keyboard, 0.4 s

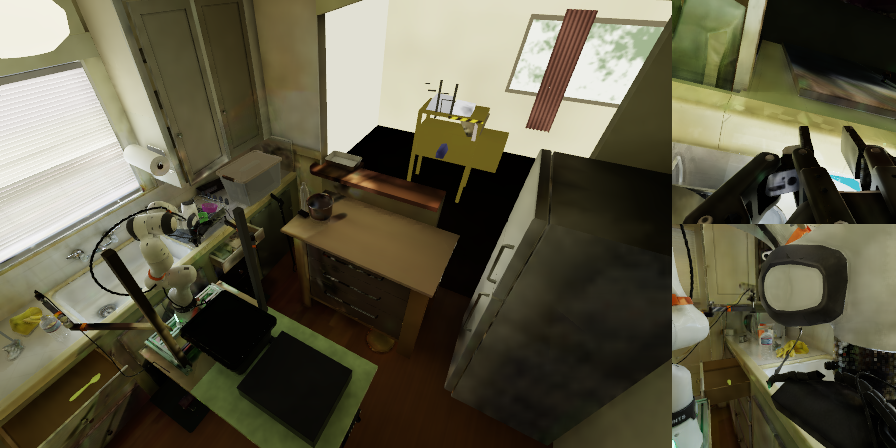R -943 1482 1545, -8 100 -2, -23 -4 -97, 28. Camera 1755, 0 64 76, 100 0 0

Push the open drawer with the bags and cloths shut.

> d92 f49 s28 i6 e3 j4 x1
